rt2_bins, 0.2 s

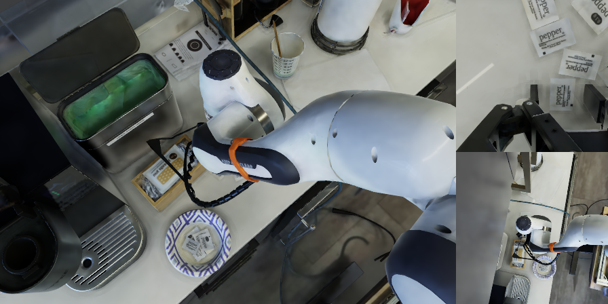R 624 16 12, 0 -1 -100, 56 83 -1, 52. Camera 335 209 837, 30 -20 -93, -59 -80 -2

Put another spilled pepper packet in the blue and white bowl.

0 128 128 128 128 128 128 106
